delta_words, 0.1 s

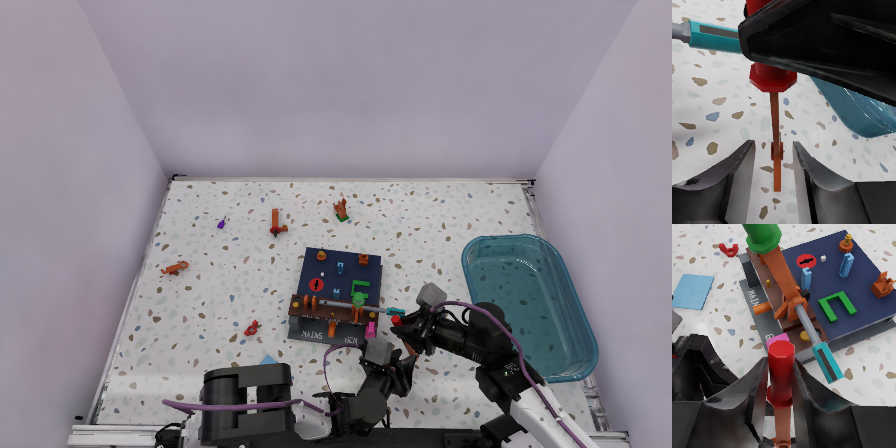R 122 821 309, -84 27 48, 50 3 86, 18. L 144 904 271, 53 12 84, 79 -44 -44, 31. Camera 996, -1 83 56, 100 1 0

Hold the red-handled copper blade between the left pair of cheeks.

R down 1 near 1 tipaway 0 close 18 L right 5 up 3 away 7 tipaway 1 cw 1 tipright 1 open 1
